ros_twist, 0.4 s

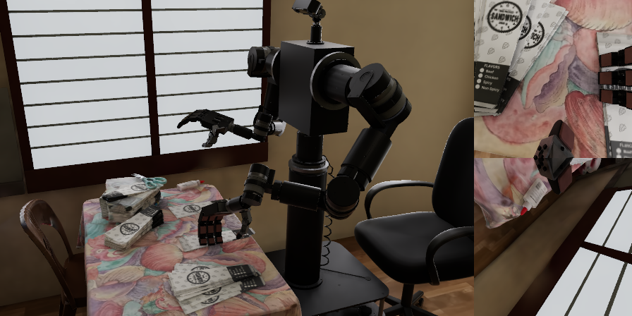R 353 -473 239, 93 1 -38, 1 -100 0, 117, tips -37 84 168, 68 210 227, 65 238 202, 65 258 170. L 434 196 53, -65 -31 -70, -76 37 54, 90, tips -29 -94 162, 5 -187 192, -1 -211 167, -2 -232 139. Camera 947 1677 957, -32 -88 -34, -94 34 0

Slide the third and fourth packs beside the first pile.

right_twist: {linear: {x: 0.000, y: 0.000, z: 0.000}, angular: {x: 0.00, y: 0.00, z: 0.00}}
right_gripper: {position: 0.117}
right_thumb: {thumb_x: 0.000, thumb_y: 0.000, thumb_z: 0.000}
right_index: {index_x: 0.000, index_y: 0.000, index_z: 0.000}
right_middle: {middle_x: 0.000, middle_y: 0.000, middle_z: 0.000}
right_ring: {ring_x: 0.000, ring_y: 0.000, ring_z: 0.000}
left_twist: {linear: {x: -0.007, y: -0.060, z: -0.003}, angular: {x: -0.02, y: 0.00, z: 0.02}}
left_gripper: {position: 0.090}
left_thumb: {thumb_x: 0.000, thumb_y: 0.000, thumb_z: 0.000}
left_index: {index_x: 0.000, index_y: 0.000, index_z: 0.000}
left_middle: {middle_x: 0.000, middle_y: 0.000, middle_z: 0.000}
left_ring: {ring_x: 0.000, ring_y: 0.000, ring_z: 0.000}
